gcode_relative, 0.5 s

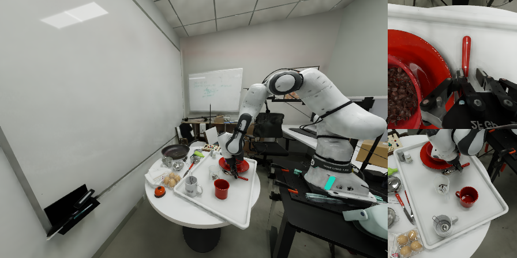R 432 11 22, -36 -1 -93, -5 100 1, 31. Camera 356 768 585, 48 -84 -26, -87 -49 -3

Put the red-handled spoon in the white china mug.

G91 G1 X0.2 Y-0.3 Z0.5
